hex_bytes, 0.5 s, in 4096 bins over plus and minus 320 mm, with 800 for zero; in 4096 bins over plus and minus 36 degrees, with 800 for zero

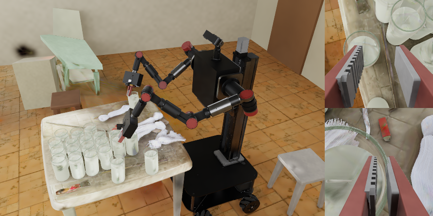R -241 1069 1738, -26 79 -55, -79 15 59, 7. L -224 999 1172, -49 87 -5, -11 0 99, 28. Camera 1265, 0 56 83, 100 0 0

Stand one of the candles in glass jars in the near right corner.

408A3A59970588C677FFF80080080080080080099D
